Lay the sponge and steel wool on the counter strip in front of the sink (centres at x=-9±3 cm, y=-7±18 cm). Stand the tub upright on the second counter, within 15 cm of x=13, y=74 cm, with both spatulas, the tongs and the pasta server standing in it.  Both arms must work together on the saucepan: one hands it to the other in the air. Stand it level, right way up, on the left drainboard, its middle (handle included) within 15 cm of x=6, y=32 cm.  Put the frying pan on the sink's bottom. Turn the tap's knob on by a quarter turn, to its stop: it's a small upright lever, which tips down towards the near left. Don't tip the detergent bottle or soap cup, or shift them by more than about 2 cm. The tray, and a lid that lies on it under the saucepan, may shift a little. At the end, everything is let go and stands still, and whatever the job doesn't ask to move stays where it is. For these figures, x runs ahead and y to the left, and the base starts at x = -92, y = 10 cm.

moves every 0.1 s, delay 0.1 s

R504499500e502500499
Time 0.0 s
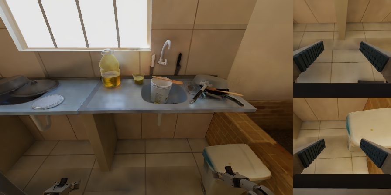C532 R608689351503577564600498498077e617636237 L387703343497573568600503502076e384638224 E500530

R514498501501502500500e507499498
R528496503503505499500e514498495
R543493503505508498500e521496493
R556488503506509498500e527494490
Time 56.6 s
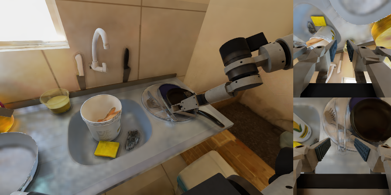C538 R543599354479582554593500536056e610494308 L406568308509585552401505510023e374496207 E476539

R498511504
R495522508501499499500
R495529509
R495531508501499499500
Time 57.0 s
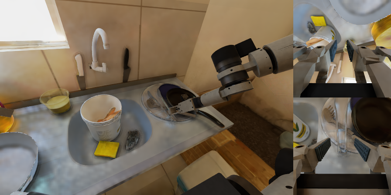C538 R542605356479581554593500537056e604494309 L406568308509585552401505510023e374496207 E476539

R498528505e466504502
R499524503e471505502
R500512502
R500503500
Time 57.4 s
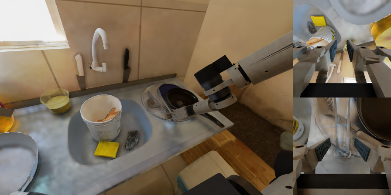C538 R540616358479581555593499537056e592496312 L406568308509585552401505509023e374496207 E476539

hold
hold
R500500501501499500460
R500500501501499500460
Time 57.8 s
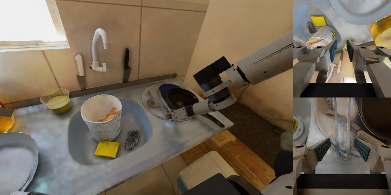C538 R540616358479581555593499538046e591497312 L406568308509585552401505510023e374496207 E476539

R500500500500500500460
R500500500500500500468
R500500500500500500468
R500500500500500500468
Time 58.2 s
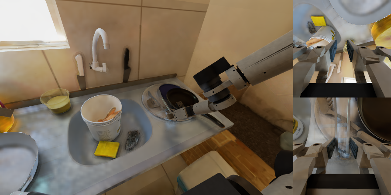C538 R540616358479581555593499538033e592496311 L406568308509585552401505510023e374496207 E476539

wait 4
R500484500
R500469500
R494456500497502503490
R489449499494504505490
R481448498489508508490
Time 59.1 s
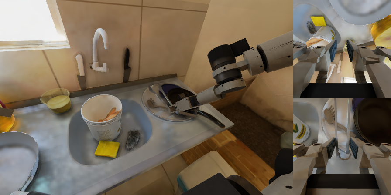C538 R539602358479582552593501536033e604494310 L406568308509585552401505510023e374496207 E476539

R475448496485511510490
R472449495484511511490
R472449495483510511490
R472449495483511511490
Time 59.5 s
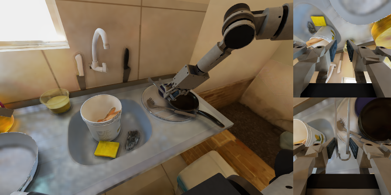C538 R528576355472590534596524516033e611496312 L406568308509585552401505510023e374496207 E476539

R471450495484511510490e480495497
R470451496483511511490e475495496
R470451497481513512490
R470457496480513512490
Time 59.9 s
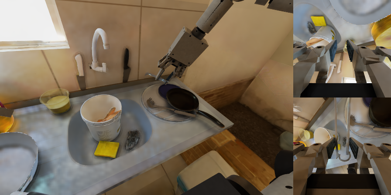C538 R517557354463591518592539493033e604496313 L406568308509585552401505510023e374496207 E476539

R469463496480513512490
R471471498480513513490
R472477498480513513490e482507506
R474484499480513512490e488506505
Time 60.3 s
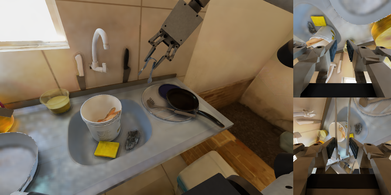C538 R502540352445583496576549457034e594500318 L406568308509585552401505509023e374496207 E476539

R476490501480514511490
R477492500479514512490
R477491499479513513490
R477492499480513512490
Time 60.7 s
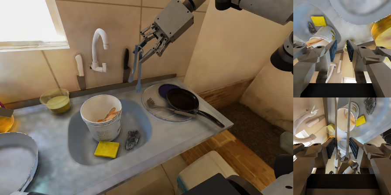C538 R493537352431571487558544431034e594503322 L406568308509585552401505509023e374496207 E476539

R477492500480513512490
R477492499479513512490
R477492499479514512490e513502502
R477492499479513512490e512501501
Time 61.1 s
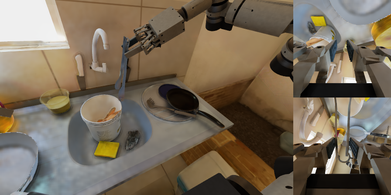C538 R482533352415551484534528410034e600507326 L406568308509585552401505509023e374496207 E476539

R478493500480513512490
R488496500489507507490
R499500499497501501490
hold
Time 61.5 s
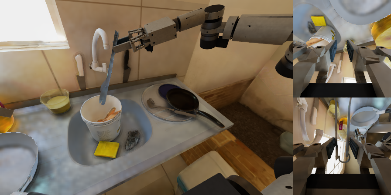C538 R475530352408536487518511402034e604508327 L406568308509585552401505509023e374496207 E476539

hold
R496513501
R492527502
R489538502
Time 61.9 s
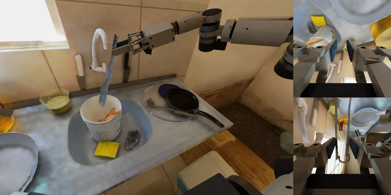C538 R474534352408536487518511402034e603510329 L406568308509585552401505509023e374496207 E476539

R488544502
R488546501
R487547502e490520514
R487547502e488522513
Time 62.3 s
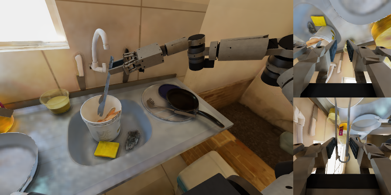C538 R468555354407536487518511402034e601520336 L406568308509585552401505509023e374496207 E476539

R487548502
R489539501
R492532500
R493527501
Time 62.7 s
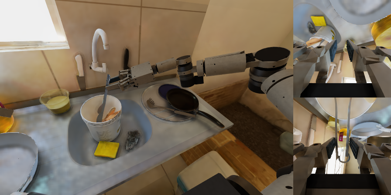C538 R463573355408536487518511402034e596530342 L406568308509585552401505509023e374496207 E476539

R494525501
R495524501e492511503
R494523501e491510502
R497514500
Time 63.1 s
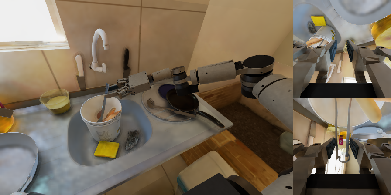C538 R461582355408536487518510402034e594536344 L406568308509585552401505509023e374496207 E476539

R499503500
hold
hold
R500500500500500500522
R500500500500500500522
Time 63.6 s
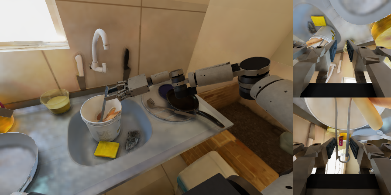C538 R461584355408536487518510402035e593537344 L406568308509585552401505509023e374496207 E476539

R500500500500500500520
R500499500500500500505
R508485501
R515472502
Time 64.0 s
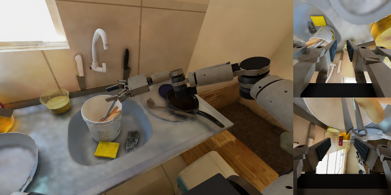C538 R461583355408536487518510402055e594535343 L406568308509585552401505509023e374496207 E476539

R530469504500502496500e518457481
R543471505500504491500e524447472
R555485506500506486500
R562499505499508482500
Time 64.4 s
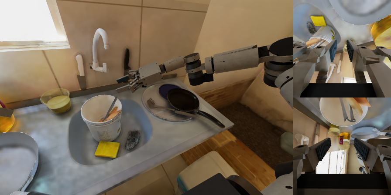C538 R476572356411545490515507401055e602518335 L406568308509585552401505509023e374496207 E476539

R564502505498508481500
R564503506499508481500
R564507506499508481500
R563509505499508481500
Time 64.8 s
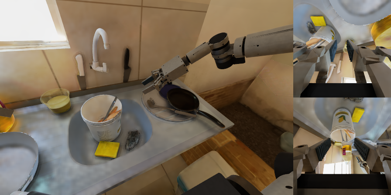C538 R504574358427569497504501400055e609502319 L406568308509585552401505510023e374496207 E476539

R562513505499508481500
R561516505498508481500
R560519505498508482500
R560521505499507482500
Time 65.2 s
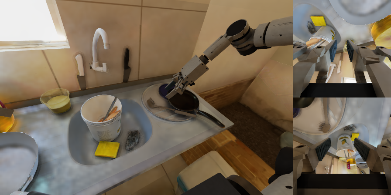C538 R535582360453588503491498400055e610495308 L406568308509585552401505510023e374496207 E476539

R559524504498507482500e490494488
R558525504498508482500e488495491
R559525503499507482500
R559525503498507483500
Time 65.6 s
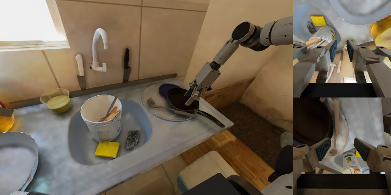C538 R558592361476597504481499402055e607493304 L406568308509585552401505510023e374496207 E476539

R532514502499504490500
R507503500
hold
hold
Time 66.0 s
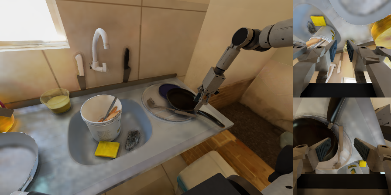C538 R569597361488599503476500403055e605493304 L406568308509585552401505510023e374496207 E476539

hold
R503513500500500501476
R506526500499500501475
R506533498499500500483
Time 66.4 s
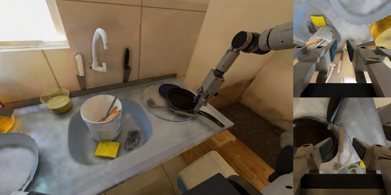C538 R570602362487599503476500403033e606494306 L406568308509585552401505510023e374496207 E476539

R505536498
R503530498
R501525499
R500514499
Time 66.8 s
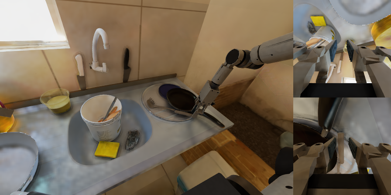C538 R571614361488599503476500403030e606497311 L406568308509585552401505510023e374496207 E476539

R500503499
hold
hold
R499500500500500501470
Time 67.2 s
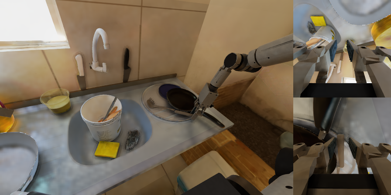C538 R571616361488599503476500403030e606498313 L406568308509585552401505510023e374496207 E476539

R499500500500500501470
R500500499500500500481
R500500500500500500486
R500500500500500500486
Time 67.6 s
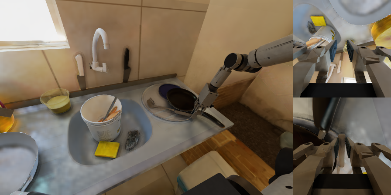C538 R571616361487599503476500403015e607497311 L406568308509585552401505510023e374496207 E476539

R500500500500500500486
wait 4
R500483500
R500466500
R493455501505497499490
R485449500509493497490
R474448498513489495490
